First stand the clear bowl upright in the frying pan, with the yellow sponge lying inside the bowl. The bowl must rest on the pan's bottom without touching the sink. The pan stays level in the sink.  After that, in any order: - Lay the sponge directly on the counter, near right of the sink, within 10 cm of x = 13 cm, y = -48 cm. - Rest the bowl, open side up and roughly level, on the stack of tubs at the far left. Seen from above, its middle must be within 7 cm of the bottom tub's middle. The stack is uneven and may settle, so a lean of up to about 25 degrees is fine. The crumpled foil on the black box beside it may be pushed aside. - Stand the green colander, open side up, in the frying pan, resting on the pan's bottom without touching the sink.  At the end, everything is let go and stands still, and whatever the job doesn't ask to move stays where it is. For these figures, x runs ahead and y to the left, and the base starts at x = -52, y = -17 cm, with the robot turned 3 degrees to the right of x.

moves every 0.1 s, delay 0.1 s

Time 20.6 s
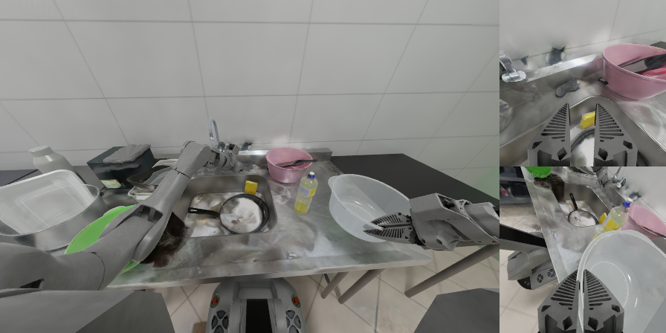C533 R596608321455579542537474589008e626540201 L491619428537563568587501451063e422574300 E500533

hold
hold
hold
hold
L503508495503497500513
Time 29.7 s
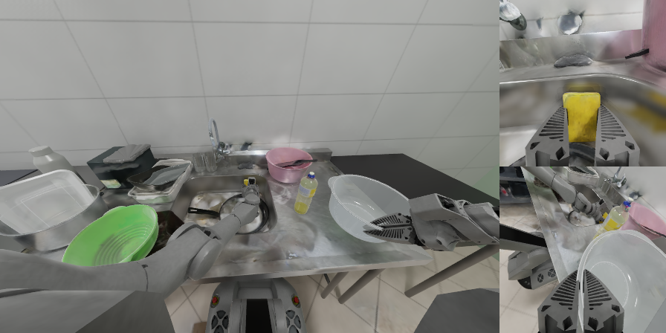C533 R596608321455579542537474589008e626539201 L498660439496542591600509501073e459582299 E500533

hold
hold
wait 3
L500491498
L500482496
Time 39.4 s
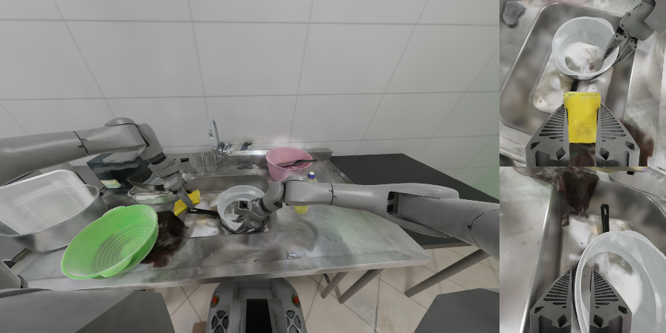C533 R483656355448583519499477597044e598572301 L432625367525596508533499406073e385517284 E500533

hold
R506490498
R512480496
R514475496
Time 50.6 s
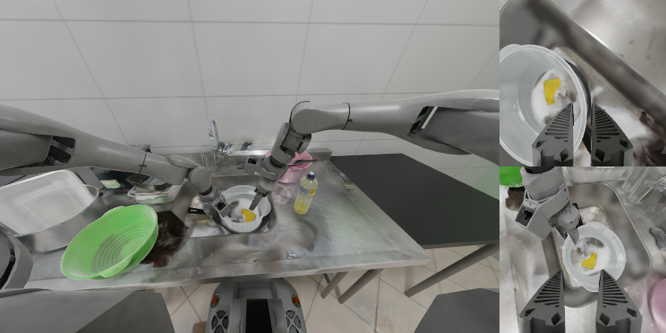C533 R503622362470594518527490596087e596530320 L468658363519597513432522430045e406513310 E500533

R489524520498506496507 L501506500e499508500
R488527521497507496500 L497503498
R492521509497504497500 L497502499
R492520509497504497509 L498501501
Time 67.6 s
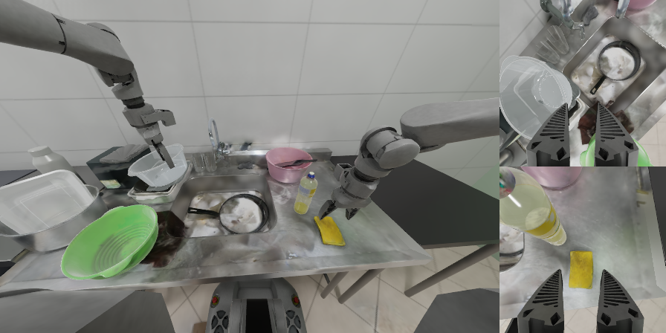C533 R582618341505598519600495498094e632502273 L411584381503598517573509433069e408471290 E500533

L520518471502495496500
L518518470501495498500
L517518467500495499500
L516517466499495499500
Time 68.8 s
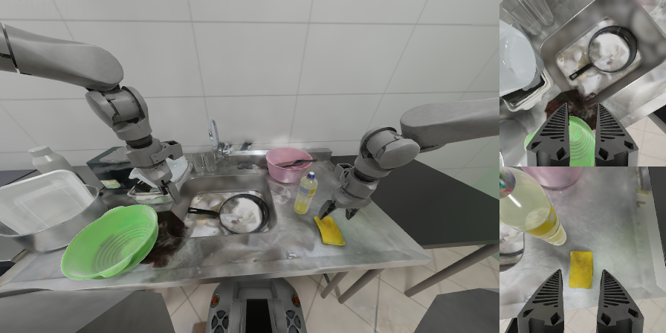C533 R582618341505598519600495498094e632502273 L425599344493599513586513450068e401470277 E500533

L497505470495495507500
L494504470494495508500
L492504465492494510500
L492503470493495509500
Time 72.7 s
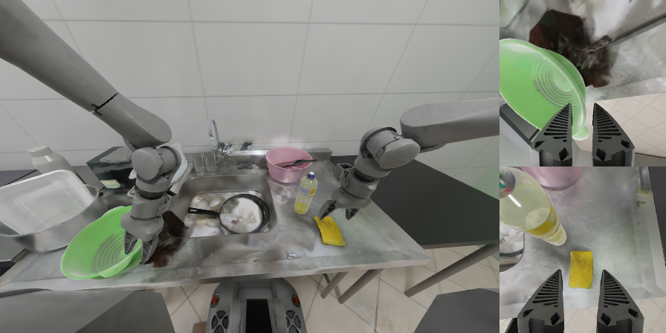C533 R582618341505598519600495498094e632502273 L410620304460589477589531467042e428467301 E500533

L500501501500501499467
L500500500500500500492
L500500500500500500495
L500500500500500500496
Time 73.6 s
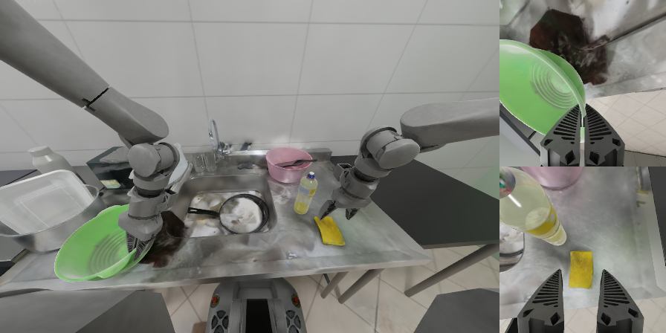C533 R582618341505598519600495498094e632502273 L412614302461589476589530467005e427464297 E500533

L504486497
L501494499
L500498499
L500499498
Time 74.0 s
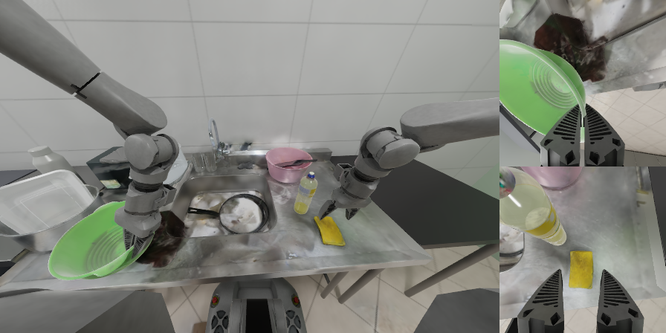C533 R582618341505598519600495498094e632502273 L413611301461589477589531467005e428461294 E500533

hold
Le505498500
Le505498501
hold
hold
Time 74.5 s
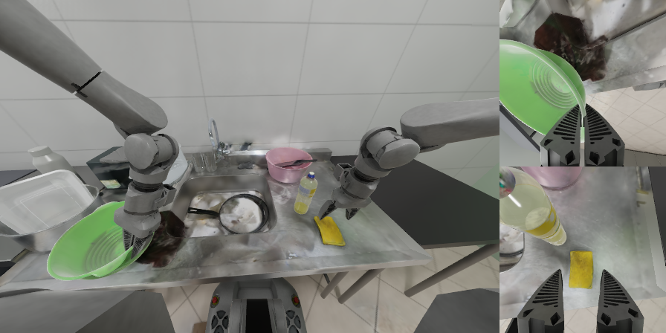C533 R582618341505598519600495498094e632502273 L413611301461589477589531467005e429461294 E500533

hold
L506500506500505500496
L513500512499510500496
L517501516499516500496
L519501519499519500496
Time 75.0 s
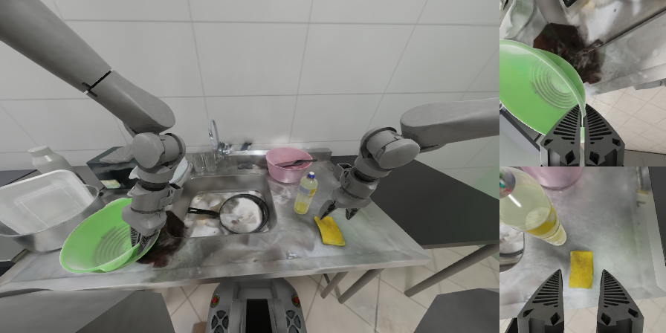C533 R582618341505598519600495498094e632502273 L418611306459589482584530456005e433461296 E500533

L521501519498520500496
L521501520498519500496e525502510
L521501521498519501496e524502509
L520501522499520501496
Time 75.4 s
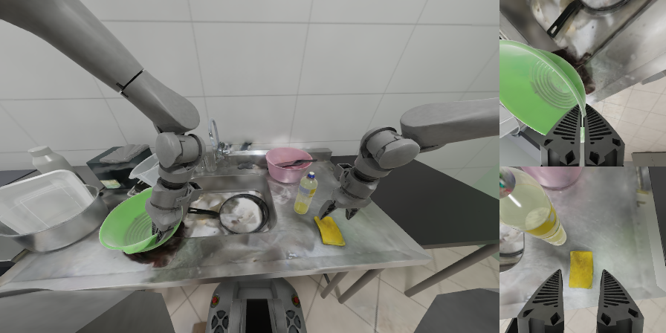C533 R582618341505598519600495498094e632502273 L426611313456589491572529437005e439462299 E500533

L520502521499520501496
L521502521498519500496
L521503521498518500496
L521504521499517500496
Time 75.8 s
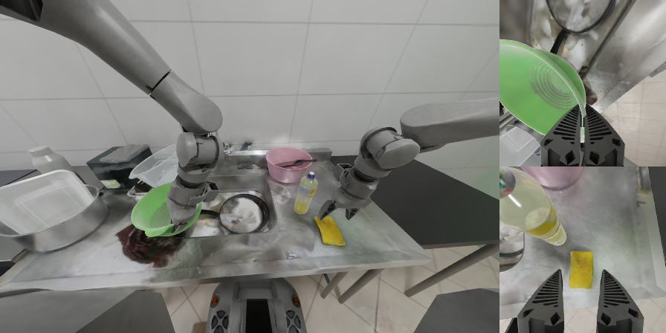C533 R582618341505598519600495498094e632502273 L436611324455589504549528417005e445464302 E500533

L521505521499517501496
L520506522499517501496
L520507522499517500496
L520507522499516500496e511508507
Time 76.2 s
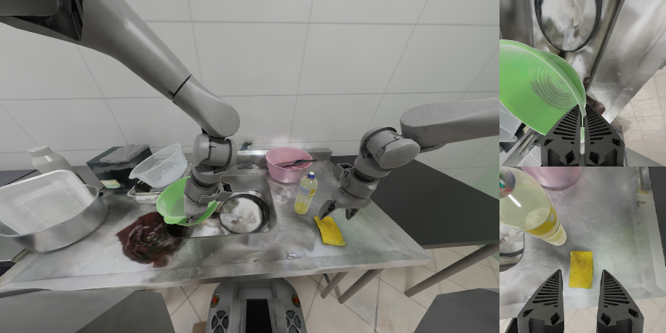C533 R582618341505598519600495498094e632502273 L444613332457589513530528409005e448467305 E500533

L521508523499516501496e514508507
L523508526500518501496
L516508517499513500496
L516509516499512500496e511505503
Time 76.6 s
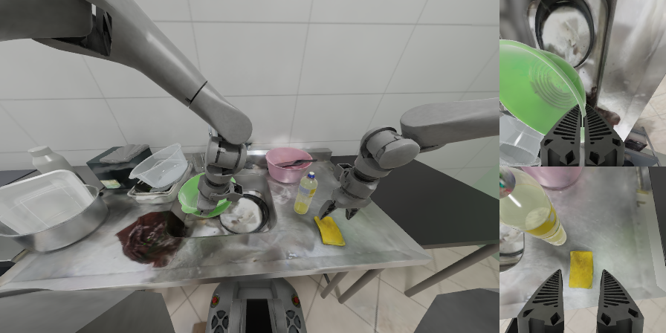C533 R582618341505598519600495498094e632502273 L453616343461589523506527404005e451471309 E500533

L520509523500515500496e516503502
L519506520500512500496
L519507519500512500496
L522509524500515500496e514504502
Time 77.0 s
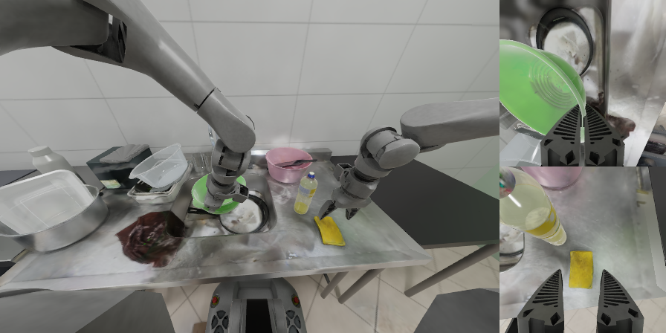C533 R582618341505598519600495498094e632502273 L460618352466589530489528405005e455472310 E500533

L517508517500512500496e517500498
L518514515500510500496
L520522518500512500496
L520526516499512500496
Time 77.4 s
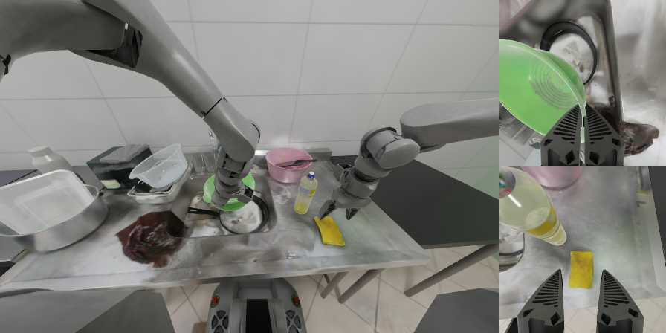C533 R582618341505598519600495498094e632502273 L467624360471589536472528408005e460475311 E500533

L517530509499509500496
L515534506499507499496
L514536504499507499496
L512537503500505500496
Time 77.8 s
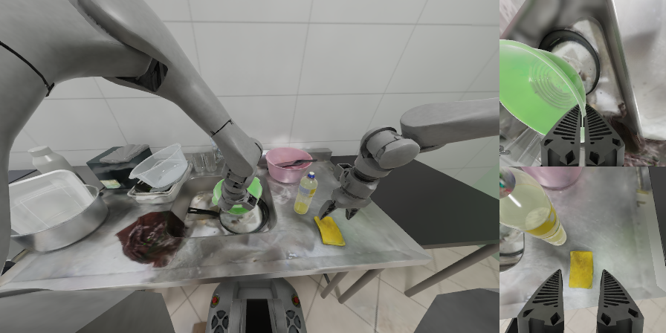C533 R582618341505598519600495498094e632502273 L472636364475589538463527411005e464485316 E500533

L510538501500504500496
L508538500499503500496
L506533500
L505528500e500527509
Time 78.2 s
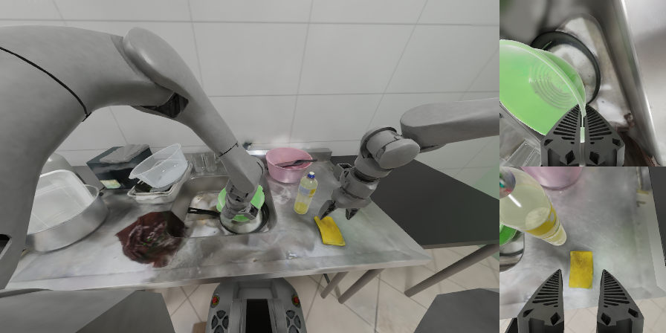C533 R582618341505598519600495498094e632502273 L474649364475589538460526412005e467495320 E500533

L504524499e498523507
L501521499
L500512500501501500540
L501504501501501500540
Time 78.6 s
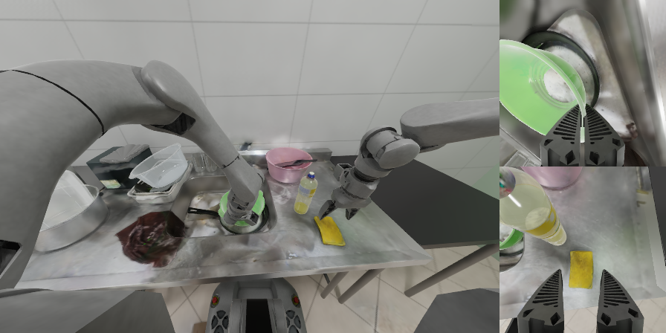C533 R582618341505598519600495498094e632502273 L475657364476589538459527413015e468502322 E500533

L500501500500500500529
L500501500500500500507
hold
hold
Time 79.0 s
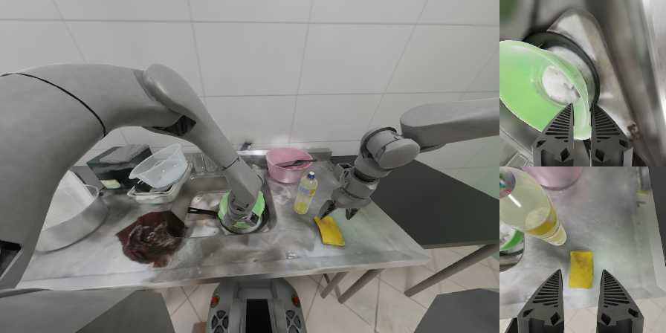C533 R582618341505598519600495498094e632502273 L475657364477589538459527413043e468503322 E500533

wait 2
L503488496
L506477491
L508464485
L509457484
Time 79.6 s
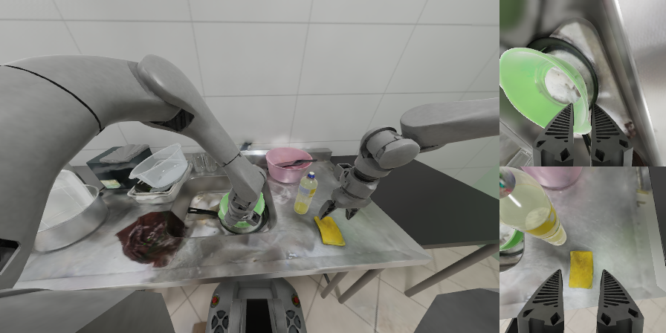C533 R582618341505598519600495498094e632502273 L477651361477589538459527413043e467499321 E500533

L507453488
L504453492
L501463495
L499473497e503472484
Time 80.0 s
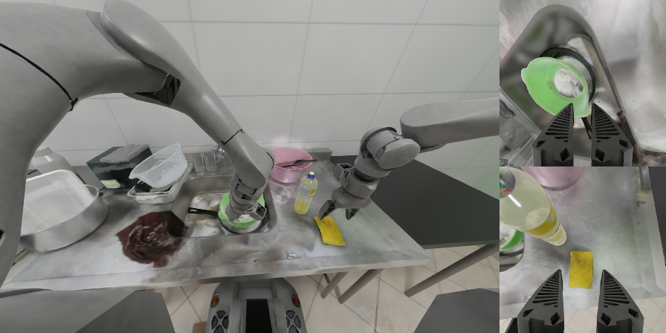C533 R582618341505598519600495498094e632502273 L480633357477589539459527413043e466485316 E500533

L498486497e505483489
L502494499
L502500497
L502501497
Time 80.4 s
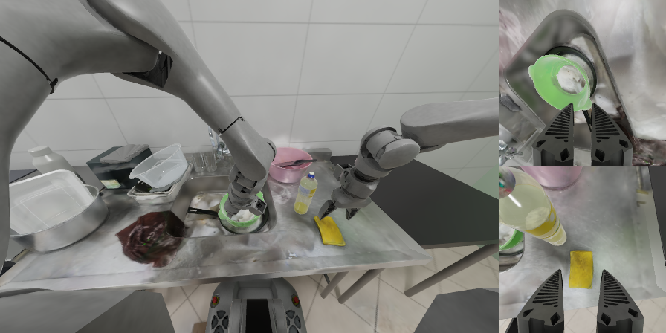C533 R582618341505598519600495498094e632502273 L479629357476589539459528413043e466480313 E500533

L502501497
L502501497
L501501498
hold
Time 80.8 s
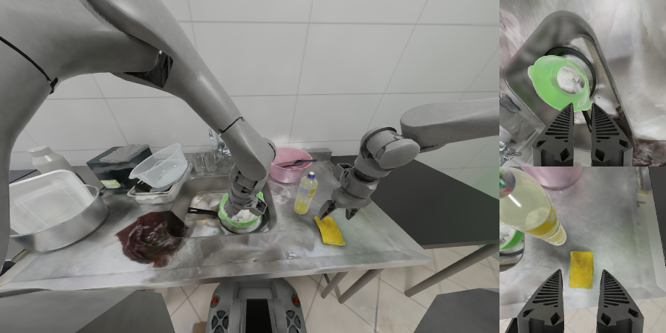C533 R582618341505598519600495498094e632502273 L479629356476589539459527413043e466480313 E500533

hold
hold
hold
hold
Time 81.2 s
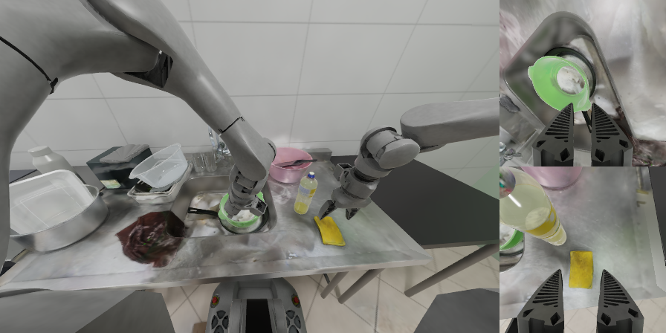C533 R582618341505598519600495498094e632502273 L480629356477589539459527413043e466480313 E500533

hold
hold
hold
hold
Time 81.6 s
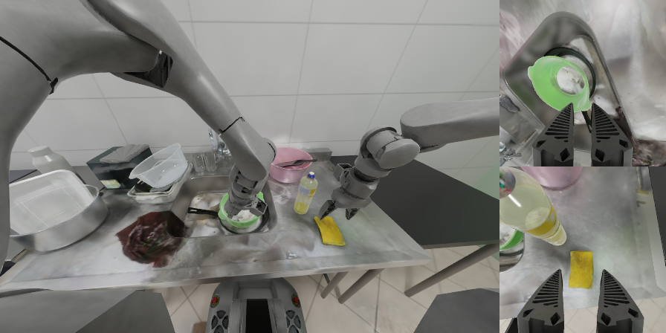C533 R582618341505598519600495498094e632502273 L480629356477589539459527413043e466480313 E500533

hold
hold
hold
hold
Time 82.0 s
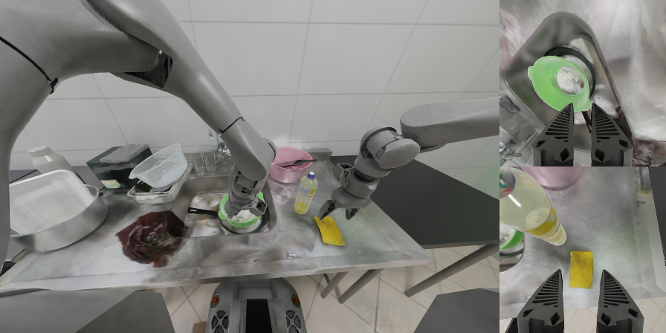C533 R582618341505598519600495498094e632502273 L480629356477589539459527413043e466480313 E500533

done
